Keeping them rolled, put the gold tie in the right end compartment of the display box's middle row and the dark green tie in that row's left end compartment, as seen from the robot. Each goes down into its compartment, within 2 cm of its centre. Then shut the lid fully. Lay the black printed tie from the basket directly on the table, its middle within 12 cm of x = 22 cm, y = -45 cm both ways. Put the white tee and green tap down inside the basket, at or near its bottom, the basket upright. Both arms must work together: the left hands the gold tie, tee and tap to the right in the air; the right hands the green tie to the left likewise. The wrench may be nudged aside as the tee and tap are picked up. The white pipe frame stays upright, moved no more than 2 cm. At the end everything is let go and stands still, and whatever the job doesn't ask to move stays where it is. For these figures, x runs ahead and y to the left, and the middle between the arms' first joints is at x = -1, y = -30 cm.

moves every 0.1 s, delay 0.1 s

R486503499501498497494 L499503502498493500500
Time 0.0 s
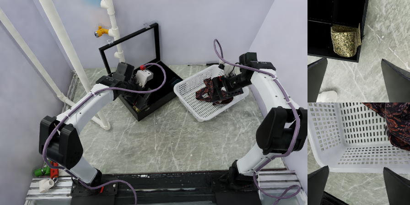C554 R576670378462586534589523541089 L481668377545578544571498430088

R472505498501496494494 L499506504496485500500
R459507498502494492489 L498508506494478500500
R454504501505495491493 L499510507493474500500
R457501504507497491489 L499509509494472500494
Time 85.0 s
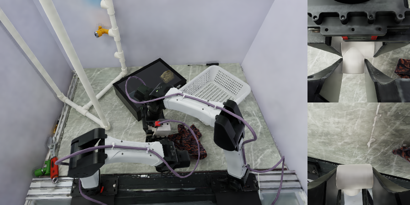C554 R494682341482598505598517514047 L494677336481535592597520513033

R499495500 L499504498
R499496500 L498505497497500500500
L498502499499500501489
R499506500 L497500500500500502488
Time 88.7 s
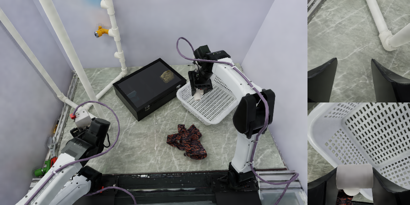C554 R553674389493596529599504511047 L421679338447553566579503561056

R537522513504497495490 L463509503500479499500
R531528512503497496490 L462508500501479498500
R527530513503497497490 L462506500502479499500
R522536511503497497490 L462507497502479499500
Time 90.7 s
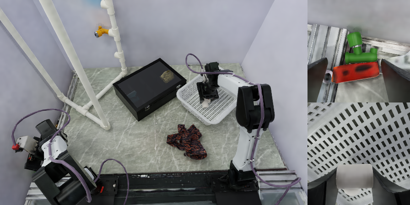C554 R569702396495594532599500513047 L371693309421557476480513597088

R501494499500500499519 L494493507504501503500
R501489497500500499508 L494493507504501502500
R502483496500500499506 L495494506503501502500
R502479495 L496495505503501501500
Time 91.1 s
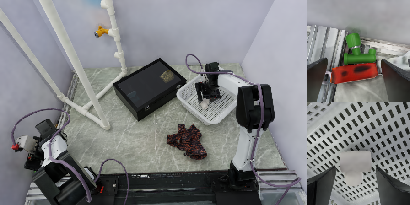C554 R569702396495595532599500513066 L370692310421556476480512597088

R502475494 L496495504
R501472496 L497495503
R501468499503501500500 L498496503
R501467501504501500500 L499498502
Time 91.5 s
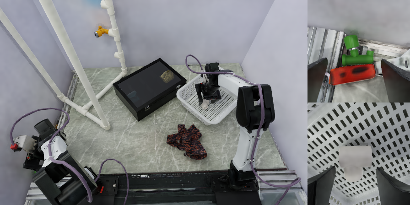C554 R570702394496596529599500514066 L369691310420556478480510597088

R500466502504501500500
R500467502504501500500
R501470502504501500500
R501473502504501500500
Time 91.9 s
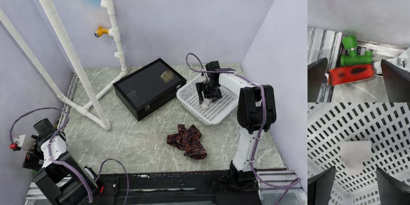C554 R570699393496596529599500514066 L369691311420556479480509598088

R500475502504501500500
R500476503504501500500
R500477503504501500500
R500478504504501500500
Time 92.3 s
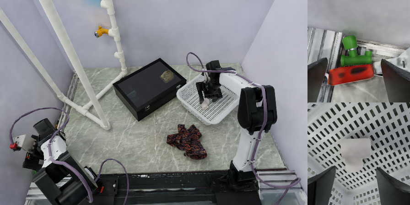C554 R570697393496595529599500514066 L369691311420556479480509598088

R500485503503501500500
R501495501
R501503498
R501506498
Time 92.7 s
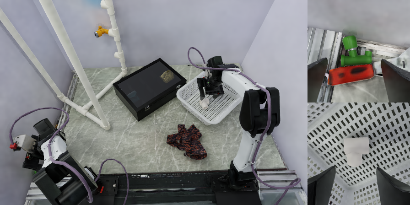C554 R570691395496594534599500514066 L369691311420556479480509598088

R500506499
R500505500
R500505500
R500505500
R500505500
R500505500
R500505500
R500505500
R500505500
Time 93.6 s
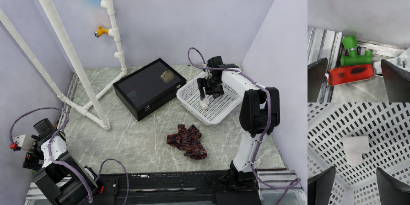C554 R570691394496594533599500513066 L369691311420556479480509598088

R500503500
hold
hold
hold
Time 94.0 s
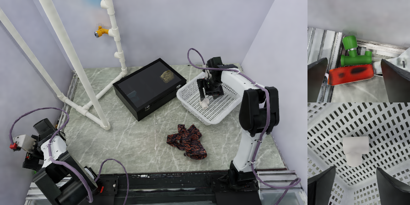C554 R570692394496595532599500513066 L369691311420556479480509598088

L497512498499498500500
L493523497499497500500
L491533495500495500500
L491537493500495501500
L491532496502496503500
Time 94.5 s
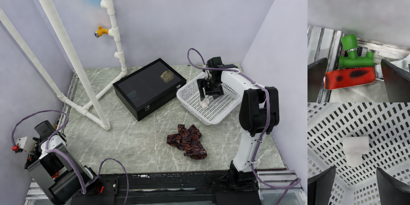C554 R570692394496595532599500513066 L368698310422557475478512597088

L491527500503497504500
L492519502504498505500
L494514502503499504500
L496507501503499504500
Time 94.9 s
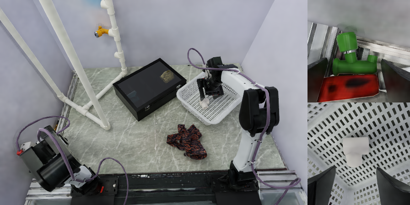C554 R570692394496594533599500513066 L366707309423557473476512596088

L499506499
L501504497
L501504497
L502503496
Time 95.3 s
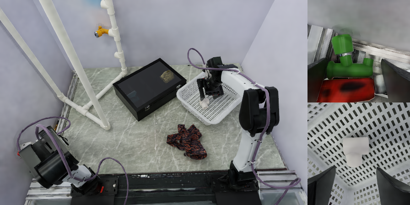C554 R570692394496594533599500513066 L365708310421556474475509596088

L502504496
L502503496
L502503496
L503502497
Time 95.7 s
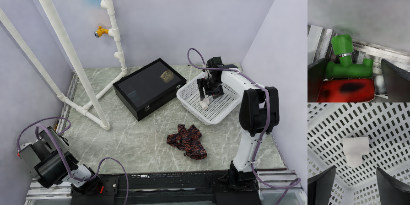C554 R570692394496594533599500513066 L365708310421555475475508596088

L503502497
L503502497498500499475
L502502497498500499475
L502502498498500499481
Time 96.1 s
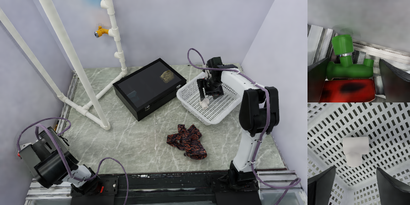C554 R570692394496594532599500513066 L365708310421555474474508596077

L502501499499500499492
L502501498499500499492
L502501499499500499492
L502500499
L502498499
L502492499
L503485499
L505473501
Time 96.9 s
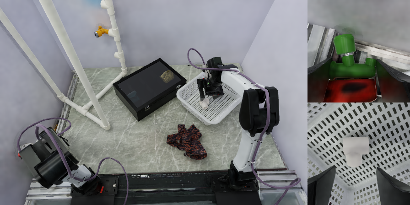C554 R570692394496594532599500513066 L365708309421555473474509596071

L506463504
L508456509501502501490
L510453514503503502490
L513458520504507503490
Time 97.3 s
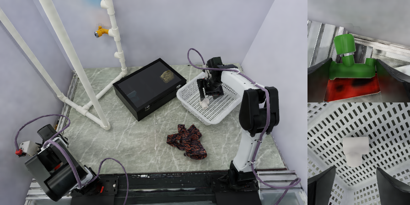C554 R570692394496594532599500513066 L369701309422557473476513596071

L517464524504510503490
L521472529504515503490
L522475535505518504490
L523476538507519505490
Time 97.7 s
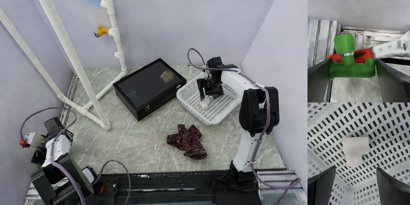C554 R570692394496594532599500513066 L376694315420558485491514599071

L524476539508520505490
L527476537509520504490
L529476535509521504490
L532477533509521503490
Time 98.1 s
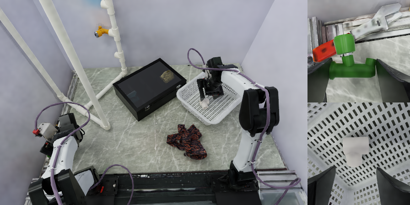C554 R570692394496594532599500513066 L386691325419558506516513598071

L533477531509522502490
L535478528509522501490
R499499500 L537478526509522501490
R496494498 L540478523509523500490
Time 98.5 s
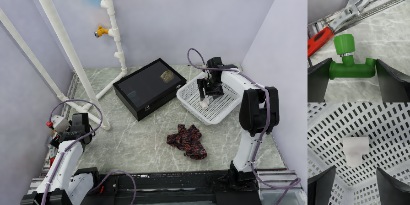C554 R570692394496594532599500513066 L398688332423557528541511591071

R493490497 L541478521509524499490
R486480494 L541477517509523499490
R481471492 L542476515510523498490
R473459491 L543477513509523497490
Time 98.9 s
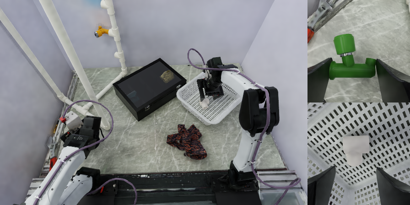C554 R569692393496595531599500512066 L411686336434557549565509576071

R468450492503499500500 L542475511509523496490
R467450489 L542474508509522496490
R467457484501500500500 L543474506509523495490
R466470477498499500500 L543475503509523495490
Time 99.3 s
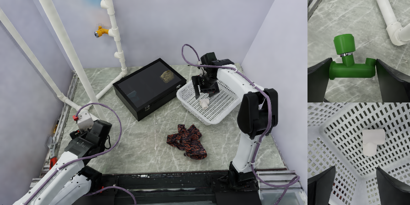C554 R560683391495595532599500514066 L424683336451557566584508554071

R463478475497499501500 L541475500508522494490
R461484472496498501500 L541477500508518495490
R460485472497498501500 L542478502508515496490
R460485473498498502500 L544481507508510498490
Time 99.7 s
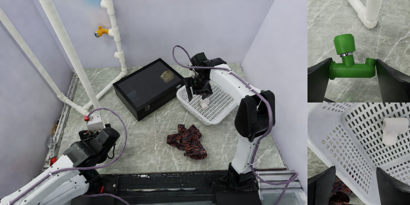C554 R549680384493596527598502517066 L437680334472556578595506530071

R459484474498499502500 L544484512508505499490
R460484474498499503500 L546485517509502499490
R459484474498499503500 L547485520510500498490
R458486474498498503500 L551484522512500495490
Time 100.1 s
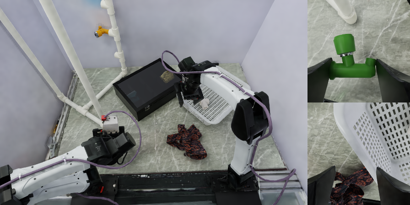C554 R537679376492597523598504521066 L448682334476556579597517518071

R457486474497498504500 L555482522513500493490
R457488474496498504500 L558482519513500492490
R456490473495498504500 L559482516513500492490
R456494473494497503500 L559484512513500493490
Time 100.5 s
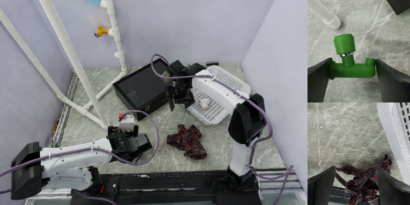C554 R525677369488597522597507524066 L462682338475552582596523515071

R456499471492497503500 L557485509512500493490
R456502471491497502495 L555485505512500494490
R457502470491497502495 L552486502511500495490
R459500472492497502494 L547486498510500496490
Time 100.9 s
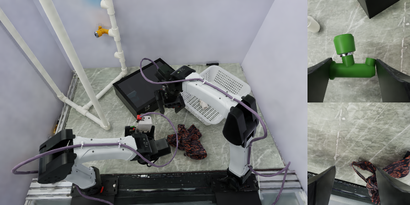C554 R513676362484597517596511527064 L478682339478547585597522513071

R463500474493497502500 L540486497509500496490
R470500477493498501500 L532486497509500496490
R480500483494499501500 L521485500508500496490
R483501486495499500500 L518485500507500496490
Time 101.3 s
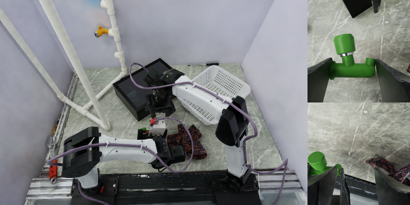C554 R503676356481597512594514530061 L490683336479543588597523512071

R485500487495499500500 L517486500506500496490
R483500487496498500500 L519486499506500496490
R484501486496498500500 L519487499506501496490
R486501486496498500500 L516488499506500497490
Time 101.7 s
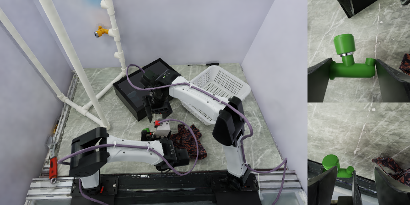C554 R499676354480597510594516530061 L493683335479542588597523512071

R487501488496498500500 L515487500506500497490
R486501489496498500500 L516487500505500497490
R486501489496498500500 L515487500505501496490
R489501489496498499500 L512487501505501496490
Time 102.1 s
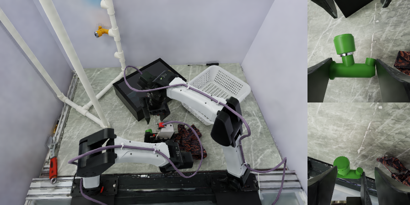C554 R497676352479597509594517531061 L496683334478540589596524513071

R492501490497498499500 L510487502505501496490
R494500492497499499500 L509487502505501496490
R495501493 L509488503504501496490
R495501493 L509487503504501496490
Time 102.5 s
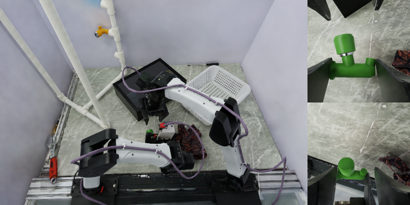C554 R495676351479598508594517531061 L497683334479540589596524513071

R495500494 L508488503504501496490
R495501494 L507489502504500496490
R497501495 L504492501503500498490
R500501497 L502495501
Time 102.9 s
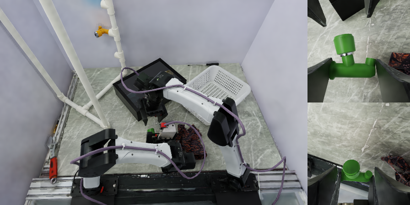C554 R494676350480598506593517531061 L499680335480538590597521513071

hold
hold
hold
hold
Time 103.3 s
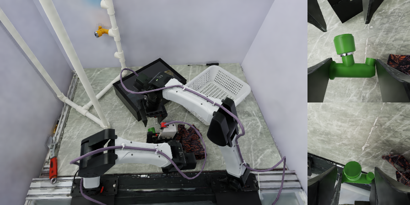C554 R494676349480598505593517531061 L499679335480537591597520513071

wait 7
R499507492
R499514483
R499518478501500500494
R497513475502499502494
R493500484504499505500
R494494492505500506500
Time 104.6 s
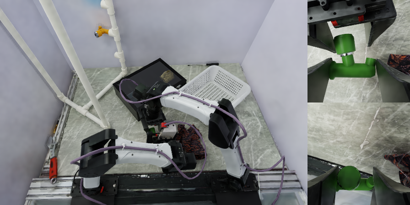C554 R495684342485599501594514532055 L499679335480537591597520513071

R495491498505501505500
R498493499503501504500
R499493499503500502500
R500493498503500502500
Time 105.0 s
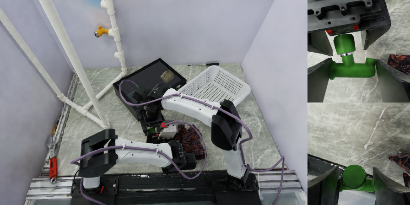C554 R494684341481598503593517531055 L499679335480537591597520513071

R501493498502500502464
R501493498502500502464
R501493498502500501473
R501494499502500501487
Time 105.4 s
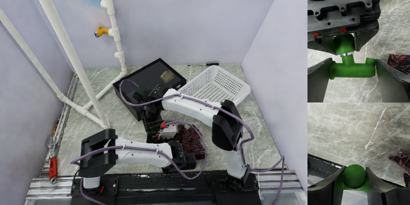C554 R494684341481598504593517531032 L499679335480536591597520513071

R500494499502499501487
R500495498501499501487 L500502498
R500496498 L499502498498500499518
R500497498 L499503498498500499518
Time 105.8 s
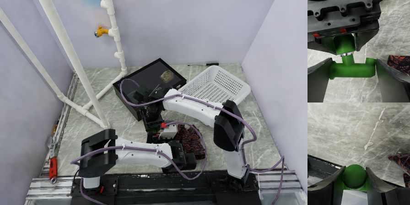C554 R494683341480598506594517531032 L499679335481535592597520512072

R500498498 L499503498498499499515
L499502499
R502505501
R502506501
